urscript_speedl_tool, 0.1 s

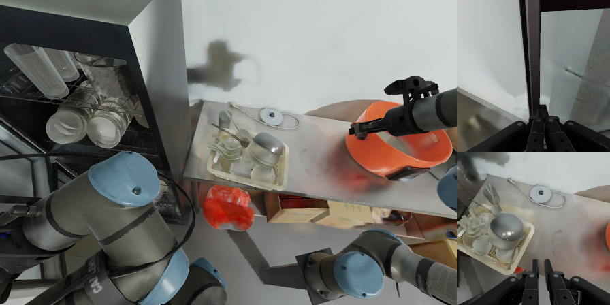R 442 394 380, -11 87 49, 98 1 21, 12. L -357 363 2, -84 43 -34, -37 0 93, 0. Camera 838, 8 82 56, 99 -10 0

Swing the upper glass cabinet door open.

speedl(in_tool([0.000, 0.000, 0.000, 0.00, 0.00, 0.00]), a=5) # right
rq_move(219) # right
speedl(in_tool([0.019, -0.006, 0.050, 0.05, 0.00, 0.01]), a=5) # left
rq_move(255) # left
